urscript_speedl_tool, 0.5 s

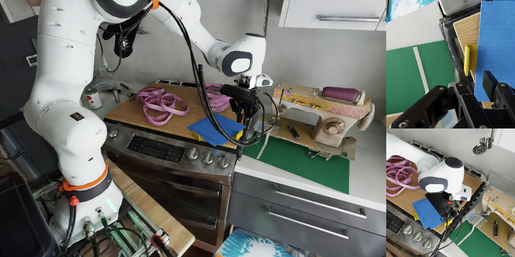R 206 486 726, 0 100 0, -72 0 69, 28. Camera 646, -1 59 81, 100 2 0

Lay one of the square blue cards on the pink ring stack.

speedl(in_tool([-0.005, -0.008, 0.101, 0.01, 0.01, -0.01]), a=5)
rq_move(157)
